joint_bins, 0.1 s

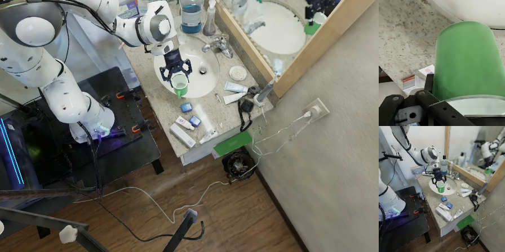R joints 3 3 4 -142 -47 124 142, 427 -68 102, -7 -60 -80, 98 -17 5, 75. Camera 240 -510 957, 14 26 -95, 88 -47 0

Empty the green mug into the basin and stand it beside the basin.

128 135 128 138 129 126 126 102
